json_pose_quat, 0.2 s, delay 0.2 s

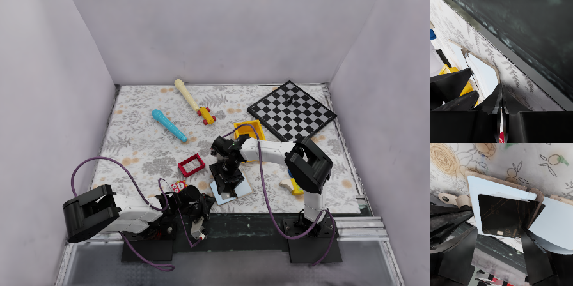R 157 12 31, -17 29 -94, 40 -85 -34, 60. L 111 63 11, 11 -73 -67, -9 66 -74, 0. Camera -195 54 953, 53 0 -85, -1 -100 -1
{"right": {"position": [0.157, 0.012, 0.031], "rotation": [0.163, -0.961, -0.216, 0.050], "gripper": 0.060}, "left": {"position": [0.111, 0.063, 0.011], "rotation": [0.032, -0.063, 0.912, -0.405], "gripper": 0.000}}

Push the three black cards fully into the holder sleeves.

{"right": {"position": [0.162, -0.005, 0.035], "rotation": [0.141, -0.964, -0.221, 0.042]}, "left": {"position": [0.111, 0.064, 0.009], "rotation": [0.029, -0.063, 0.913, -0.402]}}
